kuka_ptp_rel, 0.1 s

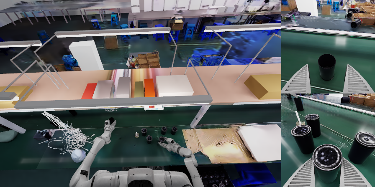R joints -114 -29 23 -137 10 -37 45, 374 -213 67, 57 52 -64, 66 -75 0, 69. L joints 80 51 0 -124 -79 40 49, 582 355 125, 78 13 -61, 17 -99 0, 98. Camera -46 -21 1320, 66 1 -75, -2 -100 -3

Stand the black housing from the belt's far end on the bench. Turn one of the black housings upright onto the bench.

R: GRIP(28.8)
L: PTP_REL {A1 -0.08, A2 0.04, A3 0.01, A4 0.08, A5 0.14, A6 -0.05, A7 -0.10}
L: GRIP(98.5)
